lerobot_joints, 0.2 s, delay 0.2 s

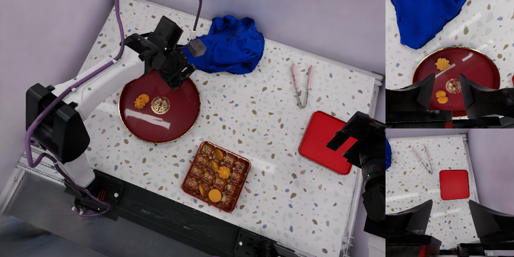R joints -1 76 77 -40 13 0, 362 -348 262, 75 -24 -61, -19 -97 15, 89. L joints -15 116 94 -43 7 18, 441 174 86, 37 -23 -90, -56 -83 -2, 59. Camera 153 0 757, 20 8 -98, 35 -94 0
{"right_j1.pos": -0.6, "right_j2.pos": 75.6, "right_j3.pos": 76.6, "right_j4.pos": -40.0, "right_j5.pos": 13.3, "right_j6.pos": -0.1, "right_grip.pos": 100, "left_j1.pos": -15.3, "left_j2.pos": 115.9, "left_j3.pos": 94.0, "left_j4.pos": -42.9, "left_j5.pos": 7.2, "left_j6.pos": 17.5, "left_grip.pos": 67}

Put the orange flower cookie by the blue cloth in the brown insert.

{"right_j1.pos": -0.6, "right_j2.pos": 75.6, "right_j3.pos": 76.6, "right_j4.pos": -40.0, "right_j5.pos": 13.3, "right_j6.pos": -0.1, "right_grip.pos": 100, "left_j1.pos": -13.4, "left_j2.pos": 119.6, "left_j3.pos": 86.1, "left_j4.pos": -29.3, "left_j5.pos": 7.3, "left_j6.pos": 15.0, "left_grip.pos": 68}
